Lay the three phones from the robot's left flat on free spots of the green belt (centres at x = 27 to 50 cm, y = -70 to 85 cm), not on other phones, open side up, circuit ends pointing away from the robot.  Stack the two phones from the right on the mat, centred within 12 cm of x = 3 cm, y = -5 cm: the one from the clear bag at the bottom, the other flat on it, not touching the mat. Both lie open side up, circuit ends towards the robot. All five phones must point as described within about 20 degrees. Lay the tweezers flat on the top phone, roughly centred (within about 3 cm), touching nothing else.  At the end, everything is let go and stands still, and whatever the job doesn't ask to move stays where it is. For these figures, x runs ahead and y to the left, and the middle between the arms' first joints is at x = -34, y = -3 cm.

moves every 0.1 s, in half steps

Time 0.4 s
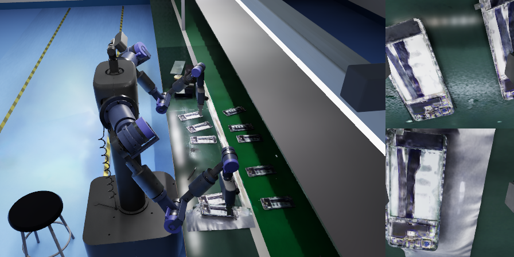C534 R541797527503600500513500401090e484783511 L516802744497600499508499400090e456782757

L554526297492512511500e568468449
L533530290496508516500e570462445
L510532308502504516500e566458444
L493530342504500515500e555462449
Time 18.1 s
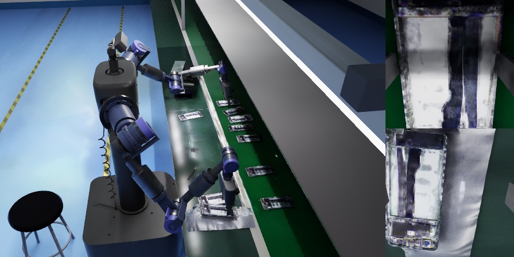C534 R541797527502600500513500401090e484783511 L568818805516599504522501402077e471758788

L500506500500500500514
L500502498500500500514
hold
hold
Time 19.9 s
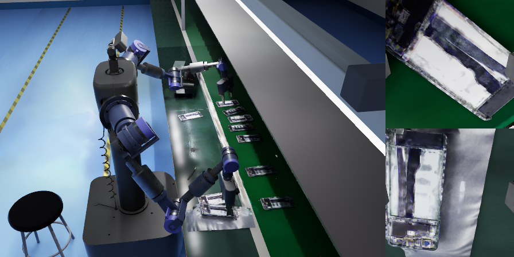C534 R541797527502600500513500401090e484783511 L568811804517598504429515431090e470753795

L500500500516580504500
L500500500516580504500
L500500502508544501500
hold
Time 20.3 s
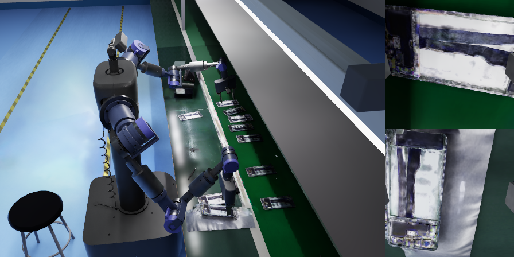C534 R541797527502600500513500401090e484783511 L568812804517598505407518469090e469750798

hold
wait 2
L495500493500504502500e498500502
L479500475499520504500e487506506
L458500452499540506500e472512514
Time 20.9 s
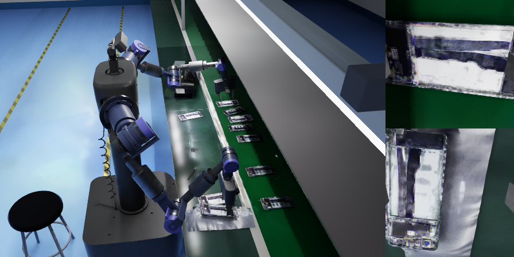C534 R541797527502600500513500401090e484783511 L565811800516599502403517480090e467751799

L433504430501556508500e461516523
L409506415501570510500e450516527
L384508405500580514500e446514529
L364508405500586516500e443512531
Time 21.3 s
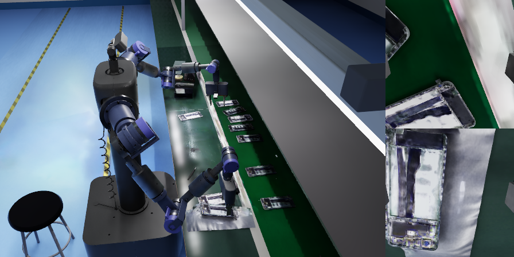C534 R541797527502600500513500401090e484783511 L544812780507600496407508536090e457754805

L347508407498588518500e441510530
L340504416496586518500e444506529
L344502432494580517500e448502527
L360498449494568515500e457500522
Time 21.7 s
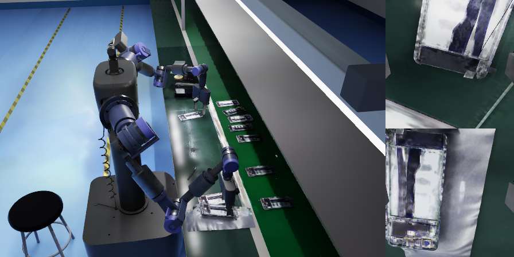C534 R541797527502600500513500401090e484783511 L510812763491599493446501584090e446755810

L392498463496550514500e470498516
L436498479497530508500e485498508
L476498495500510502500e492500503
L496500501
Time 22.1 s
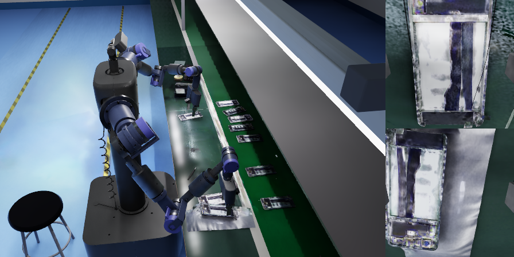C534 R541797527502600500513500401090e484783511 L498811759484599493464500593090e442755812

hold
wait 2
L500512502
L500522502
L498518502
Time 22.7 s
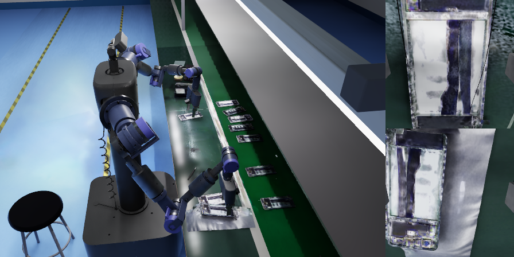C534 R541797527502600500513500401090e484783511 L498814760484599494463500593090e441755812

L498516502
L500518500
L500518500
L500514500
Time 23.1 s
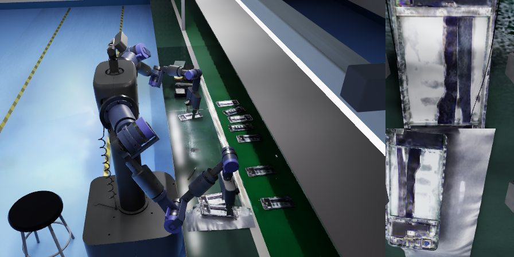C534 R541797527502600500513500401090e484783511 L498817761484599494463500593090e440756812

L498508500
L500504500500500500478
L500502500500500500478
L500500500500500500492
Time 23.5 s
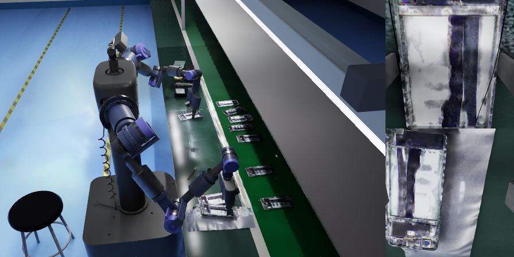C534 R541797527502600500513500401090e484783511 L498818760485599494463500593077e440756812

L500500500500500500492
L500500500500500500492
L500488500
L500476500
L500482502
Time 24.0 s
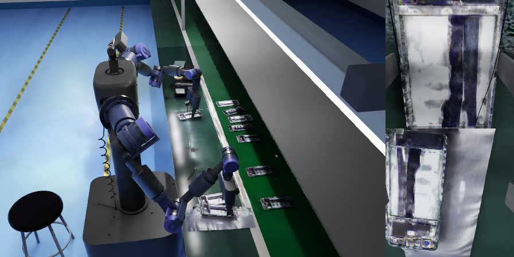C534 R541797527502600500513500401090e484783511 L498816760484599494464500593077e440756812

L500480500502488500490
L500474500504476503490e503510490
L500476500502478502490e504512488
L500488498508450503490
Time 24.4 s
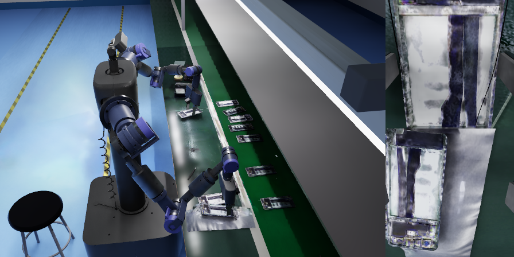C534 R541797527502600500513500401090e484783511 L498811761484598494445496584077e441757811

L500498500514420504490
L500500498514418504490
L500500500513418506490
L500500500508454503490
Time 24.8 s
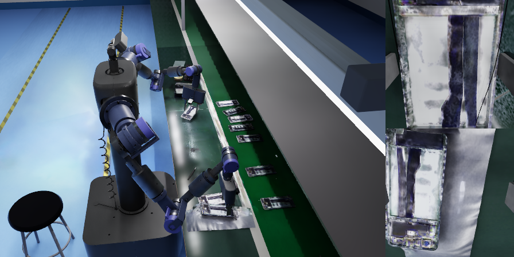C534 R541797527502600500513500401090e484783511 L498811760484599494408488538077e441761807

L500500498500492500490
hold
hold
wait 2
L508500503500496500490e504500499
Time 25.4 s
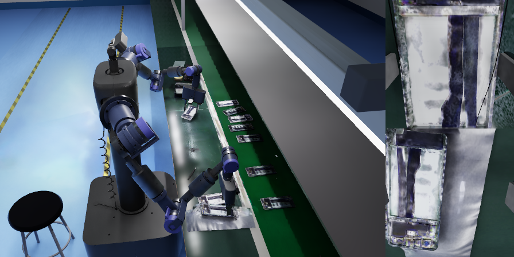C534 R541797527502600500513500401090e484783511 L498811761484599494407487535077e441762807

L532500516503482496490e510498497
L564500531505466493490e517496496
L591498547505450491490e527494494
L610496563504436486490e531492492
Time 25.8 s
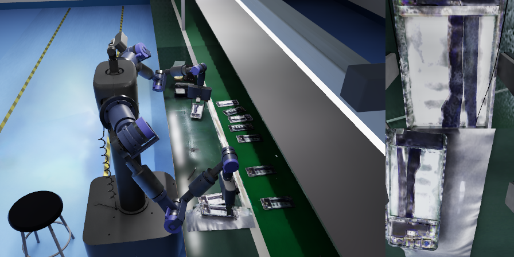C534 R541797527502600500513500401090e484783511 L513811769492599494400492505077e445761806

L624492581504426484490e536490491
L626490596504418486490e544488488
L622488609502414486490e546484486
L615488617500412486490e548482486
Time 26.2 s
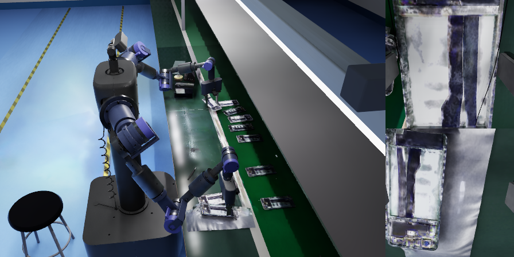C534 R541797527502600500513500401090e484783511 L540810791506600496418503443077e454758803

L601490621498412488490e548480486
L587494617495416489490e548478486
L570498610495420491490e546476488
L551502600495426495490e542476488
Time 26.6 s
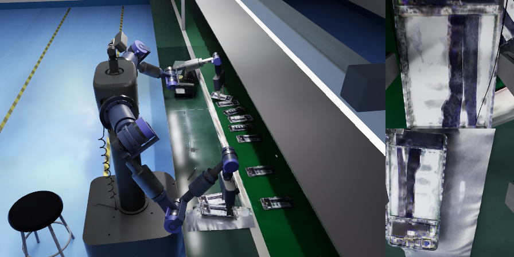C534 R541797527502600500513500401090e484783511 L558809817515599501469505405077e463754801

L539506586495434495490e538476489
L529508569495444495490e530480490
L519510551494456497490e525482491
L511508536496470499490e519486494
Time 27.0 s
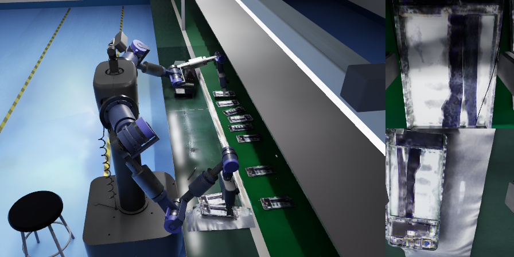C534 R541797527502600500513500401090e484783511 L563811831516599503508502400077e469750799

L506504519498484500490e513492496
L503500506498494500490e504498499
hold
hold
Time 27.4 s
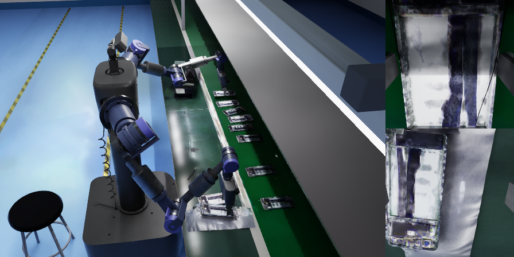C534 R541797527502600500513500401090e484783511 L563812832516599503513501401077e471749798

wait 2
L500512500
L500524500
L500528500
L500526500
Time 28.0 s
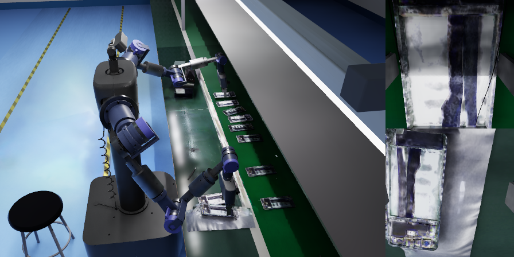C534 R541797527502600500513500401090e484783511 L564816832517599503514500401077e471750798

L500518500
L500510500
L500504500500500500514
L500502500500500500514
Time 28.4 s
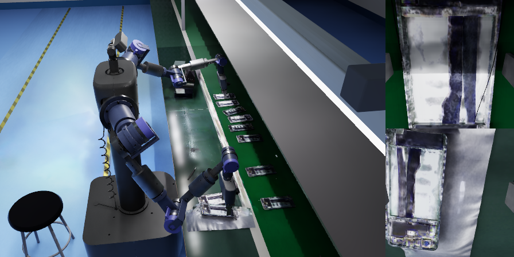C534 R541797527502600500513500401090e484783511 L564818832517599503514500401088e471750797

hold
hold
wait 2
L500488500
L500476500
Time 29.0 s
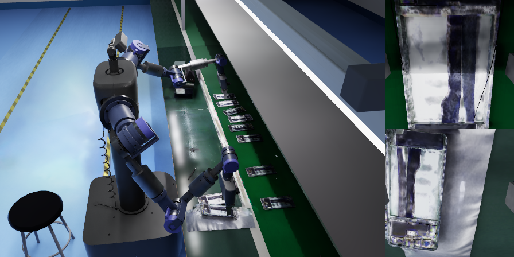C534 R541797527502600500513500401090e484783511 L564817832516599502514500401090e471750797

L500480500
L500480500
L500474500
L500472500
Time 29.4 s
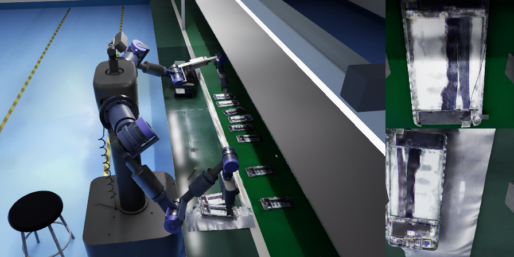C534 R541797527502600500513500401090e484783511 L564812832516599502513500401090e471749798

L500472500
L500472500
L500472500
L500472500
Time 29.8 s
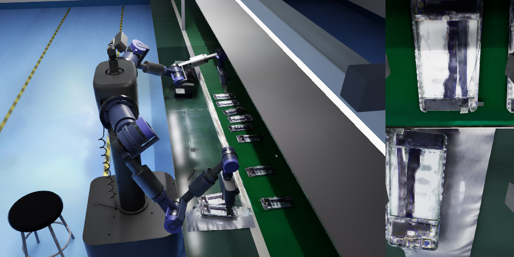C534 R541797527502600500513500401090e484783511 L564806832516599503513501401090e472748798

L500476500
L500488500
hold
hold
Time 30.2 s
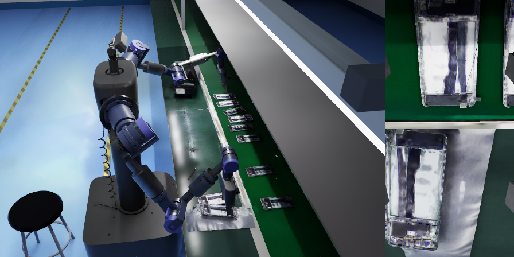C534 R541797527502600500513500401090e484783511 L564804832516599503513501401090e472747799

hold
R497506510499502504500e500500500
R486518526499504510500e504498499
R472530543496506518500e506498497
R464538545493510523500e509496495
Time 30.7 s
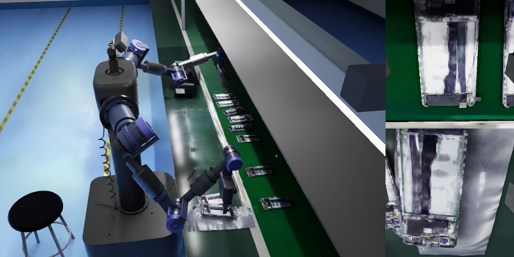C534 R536802534493600498509499400090e484783511 L564804832516599503513501401090e472747799

R465534536491510521500e509496495
R477522519492506513500e506498497
R491508507497502506500e502498498
hold
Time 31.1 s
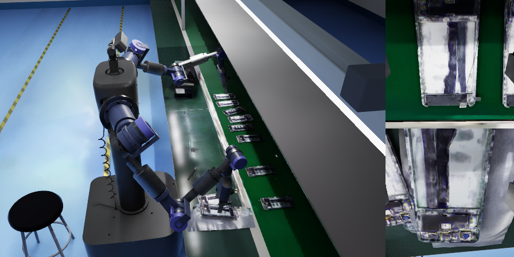C534 R532806537484599495505495400090e485783510 L564804832516599503513501401090e472747799

hold
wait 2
R498512498
R499522496
R498520498500500502500
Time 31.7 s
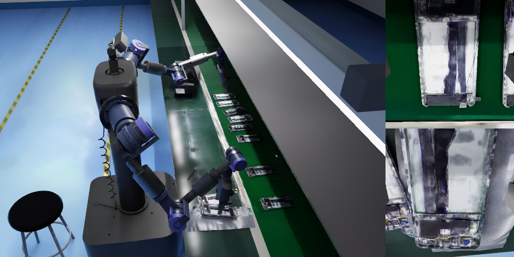C534 R532808537484599495505495400090e484783510 L564804832516599503513501401090e472747799

R496518497
R496518497
R496516499
R498510500
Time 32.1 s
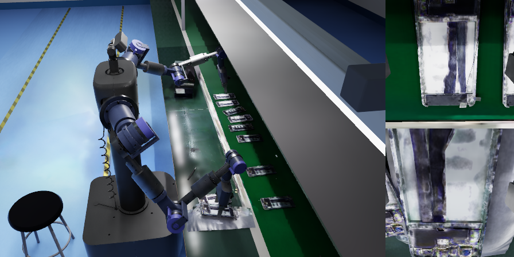C534 R532812536484599495504495400090e482784509 L564804832516599503513501401090e472747799

R498506500e500498486
R498506500e500496484
R500504498500500500478
R500500500500500500478
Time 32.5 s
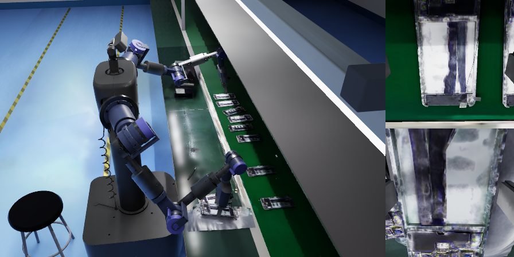C534 R531813537484598495505495400077e482784507 L564804832516599503513501401090e472747799

R500500500500500500492
R500500500500500500492
R500500500500500500492
R500488500
R500476500
